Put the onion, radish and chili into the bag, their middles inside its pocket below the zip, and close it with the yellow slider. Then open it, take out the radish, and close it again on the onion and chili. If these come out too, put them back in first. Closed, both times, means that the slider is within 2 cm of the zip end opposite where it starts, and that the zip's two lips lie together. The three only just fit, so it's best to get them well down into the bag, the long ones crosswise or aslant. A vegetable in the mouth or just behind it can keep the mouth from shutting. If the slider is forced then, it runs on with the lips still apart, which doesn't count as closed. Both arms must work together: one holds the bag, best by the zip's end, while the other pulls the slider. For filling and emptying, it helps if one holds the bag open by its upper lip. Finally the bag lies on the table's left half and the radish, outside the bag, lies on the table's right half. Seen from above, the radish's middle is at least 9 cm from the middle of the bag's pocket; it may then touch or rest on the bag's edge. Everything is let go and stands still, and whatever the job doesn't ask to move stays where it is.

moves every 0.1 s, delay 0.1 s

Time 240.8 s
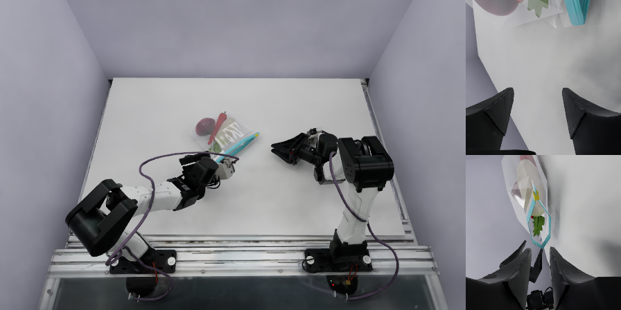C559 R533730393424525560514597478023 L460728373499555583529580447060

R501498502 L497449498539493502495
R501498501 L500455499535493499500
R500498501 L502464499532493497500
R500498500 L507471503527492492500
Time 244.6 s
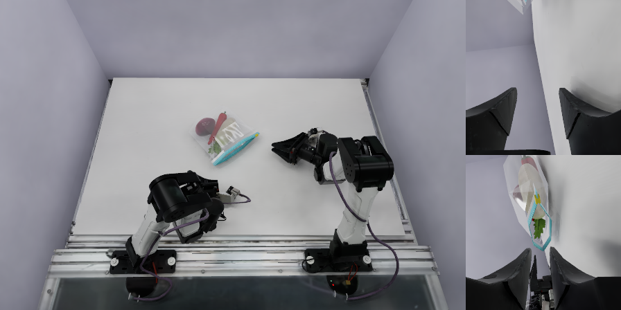C559 R533730395425524562514597479023 L460735365486517597502599483049

R483504527500495500500 L503480503502500495495
R479504524499494499500 L506479504504500491500
R478505521499494499500 L510479506506500486500
R478506519498495499500 L512481507507500483500
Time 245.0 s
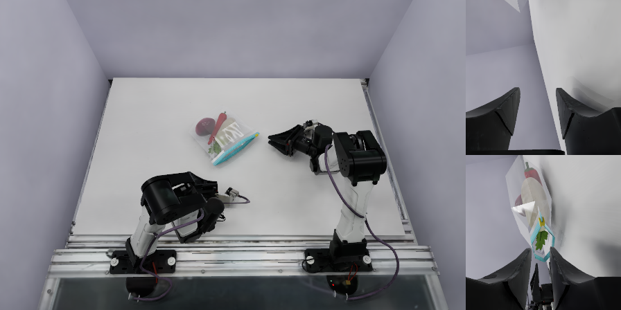C559 R529730405423523559514597480023 L459734364486520597498598480045

R479507516499495499500 L513482508508500481500
R480508513499496499500 L515481508509500479500
R481507511499497499500 L516481508510500478500
R483505509 L518480509510500476500
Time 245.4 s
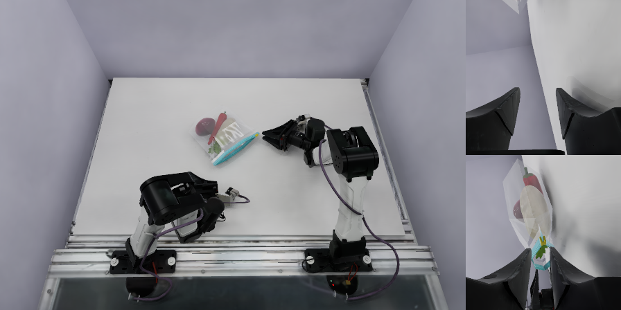C559 R525732409421523556515597480023 L460734364487520597501598480045

R485503508 L519480509511500475500
R489502506 L518481509510500478500
R492501505 L517481509509500480500
R495501504500501499492 L515480509509499482500
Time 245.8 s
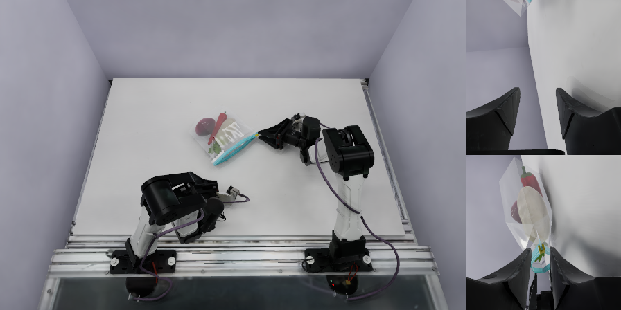C559 R521733410419524554515597480023 L461734365489519597508598482045

R496501505500502499492 L515480509509499483500
R495501505500502499494 L515479509509499484500
R495501505 L515479509508499484500
R496500503 L513481508508499486500
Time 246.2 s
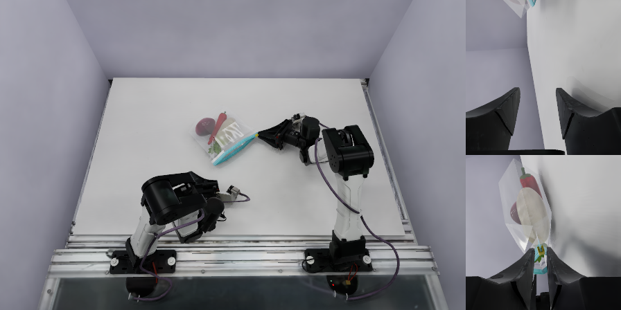C559 R521734411420524555516597480016 L463733366490518598513598484045

R498500502 L508484505506499489500
R500500502500500500492 L504487503505499492500
R500500501500500500492 L501491501503500495500
R500499501500500500495 L500494500502500497500
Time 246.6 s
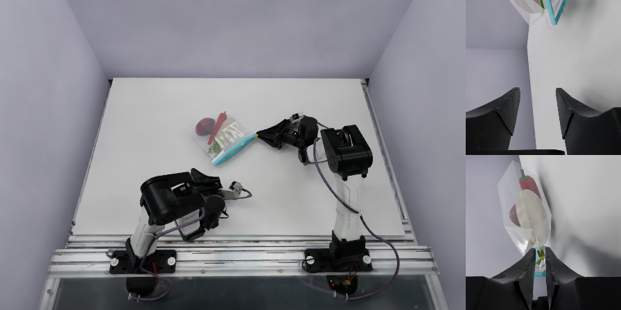C559 R520734411421524556516597480009 L465730367491514599522597488045

L499498500
hold
L498502499
R500499499500500500491 L498502499
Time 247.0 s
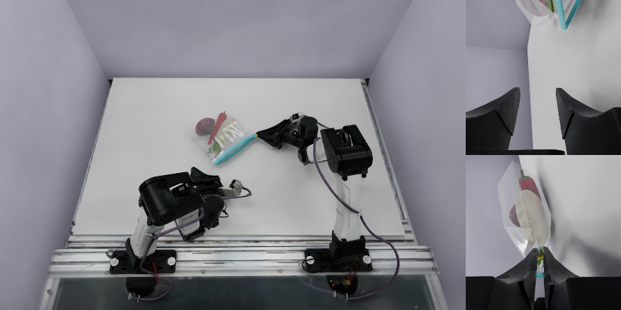C559 R520734411421525556516597480009 L465729367491513599524596490045

R500499499500500500491 L498502499
R500499499500500500492 L498502499
R500499500500500500492 L498502499
R500499499500500500492 L498502499
R499499500 L498502499
R498498501500499500492 L498502499
R494497503500497500492 L498502499
R490495506500495500492 L498502499
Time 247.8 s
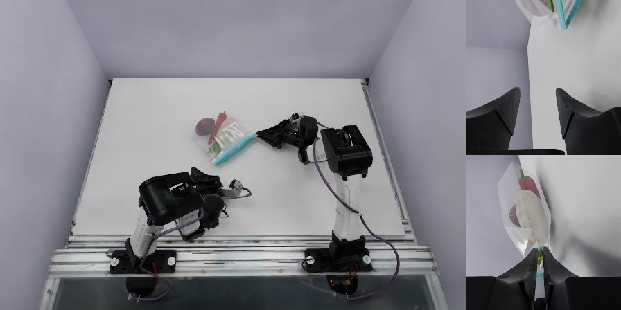C559 R520734411421525555516596479009 L465729367491513599524596490045

R483494509501491500492
R478497509501488500492
R475503508500486500492
R473508505498484499492
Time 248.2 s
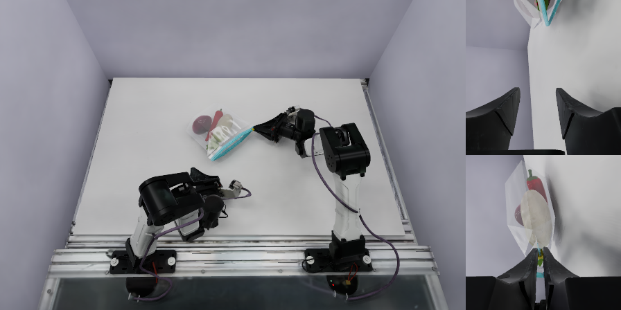C559 R515730417417523551516597483008 L465729367491513599524597489045

R473509504498483499492
R472507504498483499492
R473506504498483499492
R473507504498483499492
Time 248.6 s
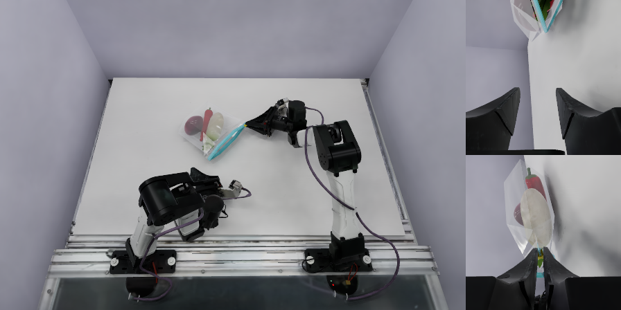C559 R507730422412523540519597485008 L465729367491513599523597489045

R475508502497483499492
R478509500497485500492
R482510497497486500492
R489509494497489500492
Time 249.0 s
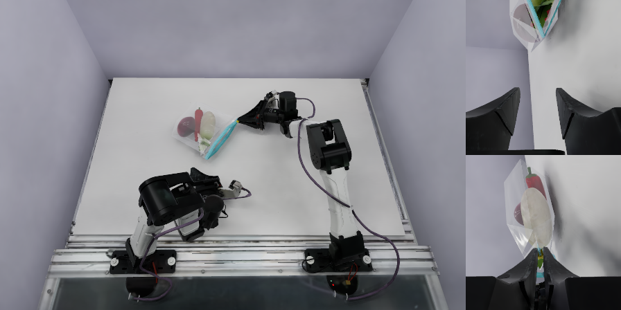C559 R500731425408524530521597487008 L465729367491513599523597489044

R491508494498490500492
R492506495498491500492
R490504497499491500492
R489504496499491500492
